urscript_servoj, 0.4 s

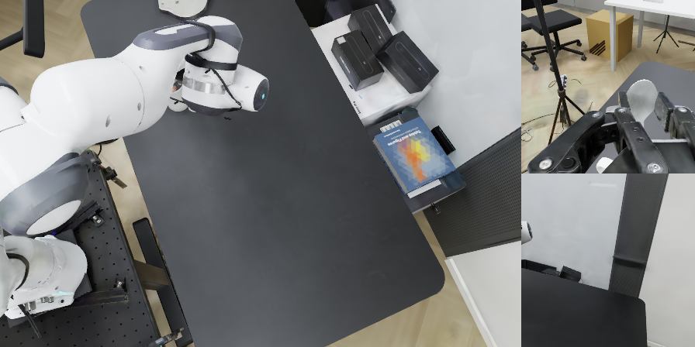R joints -8 28 24 -114 57 102 44, 438 354 258, -49 80 -34, 86 51 -2, 30. Camera 419 -283 1103, 14 27 -95, 90 -43 1
servoj([-0.1333, 0.4846, 0.4244, -1.9925, 0.9887, 1.7877, 0.7655])
rq_move(167)

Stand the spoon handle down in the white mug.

servoj([-0.1268, 0.5840, 0.4297, -1.9817, 1.0155, 1.8389, 0.6812])
rq_move(255)
